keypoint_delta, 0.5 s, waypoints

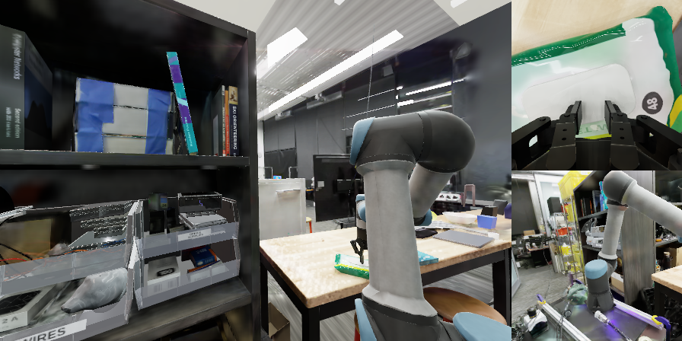R 502 408 818, 1 100 2, 74 1 -68, 26. Camera 459, 0 -2 100, 100 1 0

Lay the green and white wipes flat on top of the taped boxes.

R509494475505500498491500497
